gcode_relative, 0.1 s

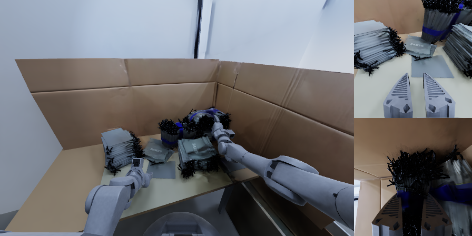R 713 -254 187, 100 -2 -7, -7 12 -99, 77. L 324 210 67, 68 1 -73, 2 -100 0, 49. Base. Camera -115 26 705, 86 1 -51, 1 -100 0

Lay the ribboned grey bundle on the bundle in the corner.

T1 G91 G1 X0.0 Y-1.0 Z-0.4 A0.0 B0.0 C0.0 S38.9
T2 G91 G1 X0.0 Y0.0 Z0.0 A0.0 B0.0 C0.0 S49.7
